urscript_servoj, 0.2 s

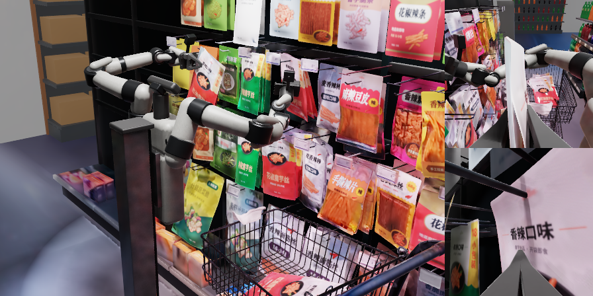R joints -65 59 -59 -109 89 -42 -12, 581 -96 1337, 58 57 58, 73 -68 -7, 0. L joints -95 107 -62 -126 102 10 -77, 302 120 1375, 3 -100 -6, -100 -3 0, 13. Torso joints 599. Base. Camera -882 -1586 1768, 57 75 -34, 80 -60 0
servoj([-1.1325, 1.0292, -1.0255, -1.9000, 1.5493, -0.7244, -0.2070]) # right
rq_move(255) # right
servoj([-1.6612, 1.8589, -1.0875, -2.1938, 1.7862, 0.1808, -1.3370]) # left
rq_move(217) # left
set_torso([0.599])
set_base([0.000, 0.000, 0.0000])

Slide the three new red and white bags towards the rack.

servoj([-1.1242, 0.9451, -0.9851, -1.7907, 1.5568, -0.6851, -0.2472]) # right
rq_move(255) # left
set_base([0.000, 0.000, 0.0004])
